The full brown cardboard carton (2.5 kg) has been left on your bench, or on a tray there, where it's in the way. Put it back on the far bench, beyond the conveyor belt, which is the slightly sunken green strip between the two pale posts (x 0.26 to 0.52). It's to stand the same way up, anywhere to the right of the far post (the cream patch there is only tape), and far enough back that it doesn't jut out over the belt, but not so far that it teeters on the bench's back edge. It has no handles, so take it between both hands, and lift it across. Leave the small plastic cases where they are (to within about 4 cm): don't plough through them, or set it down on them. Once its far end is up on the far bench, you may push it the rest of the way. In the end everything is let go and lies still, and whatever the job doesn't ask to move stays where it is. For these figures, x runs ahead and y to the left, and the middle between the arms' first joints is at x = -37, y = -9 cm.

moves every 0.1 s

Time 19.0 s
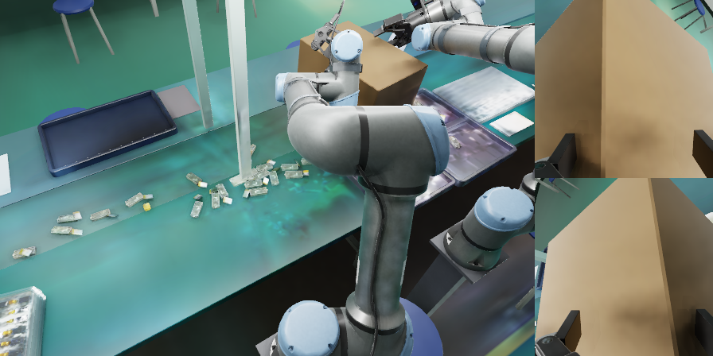C549 R595657546420558518559570539088 L562658521514558580559430541088

R492498509 L500496512
R492498508 L500496511
R492497508 L500496511
R491497508 L500495512
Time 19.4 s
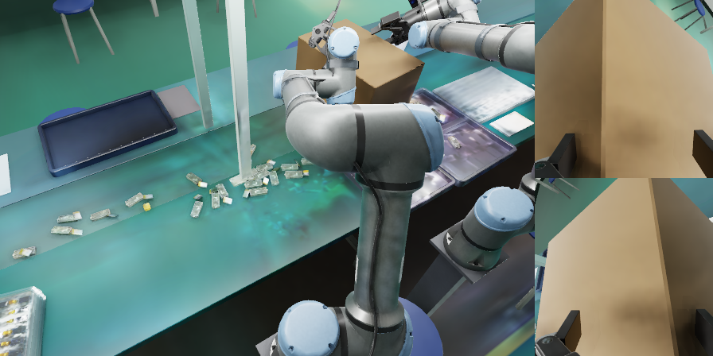C549 R594657550420558518559570539088 L560658525514558580559430541088

R492497509 L500496512
R491497509 L500496512
R491497509 L500496512
R491497508 L500496512
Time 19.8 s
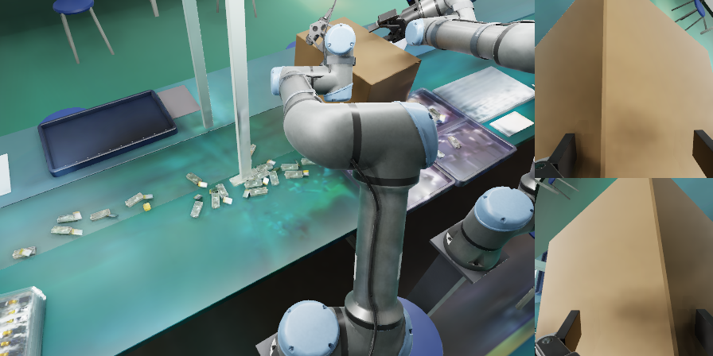C549 R592657554420558518560570539088 L558658529514558580559430541088

R492497508 L500496512
R492497508 L500495511
R491497509 L500495512
R491497509 L500496512
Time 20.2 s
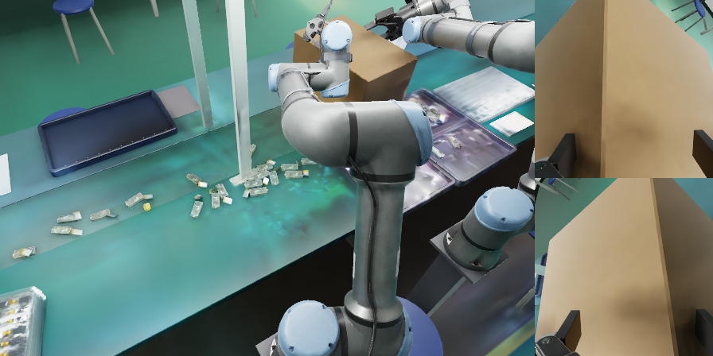C549 R591657558420558518560570539088 L557658533514558580558430541088

R491497509 L500496512
R491497508 L500496511
R491497508 L500496511
R492498508 L500496512
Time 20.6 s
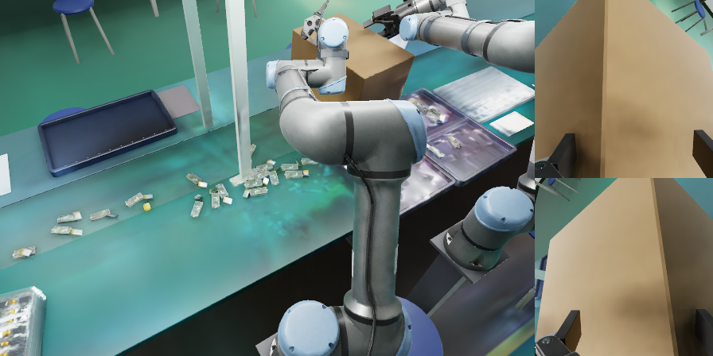C549 R589657562420558518559571539088 L555658538514558580558430541088

R491498508 L500496512
R491497508 L500496512
R491497509 L501496512
R491497509 L501496512
